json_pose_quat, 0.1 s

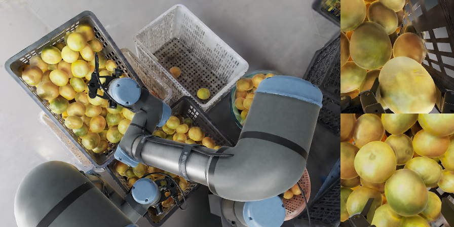R 492 145 449, 43 27 -86, 90 -24 37, 87. L 60 -1 260, -12 -13 -99, -95 -28 15, 65. Camera 93 5 1332, 30 -9 -95, -10 -99 6
{"right": {"position": [0.492, 0.145, 0.449], "rotation": [0.034, 0.741, 0.617, 0.262], "gripper": 0.087}, "left": {"position": [0.060, -0.001, 0.260], "rotation": [0.086, 0.801, -0.593, -0.009], "gripper": 0.065}}

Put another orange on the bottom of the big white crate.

{"right": {"position": [0.499, 0.150, 0.437], "rotation": [0.034, 0.742, 0.616, 0.263]}, "left": {"position": [0.060, -0.002, 0.254], "rotation": [0.086, 0.801, -0.593, -0.008], "gripper": 0.024}}
